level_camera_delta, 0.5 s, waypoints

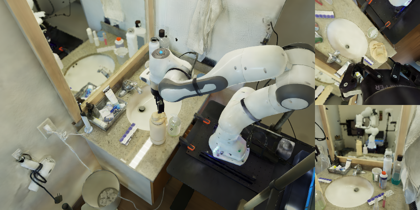R 4 904 657, -3 100 2, 18 2 -98, 87. Camera 1193, 0 81 59, 100 0 0

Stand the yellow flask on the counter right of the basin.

R502496465499496497501
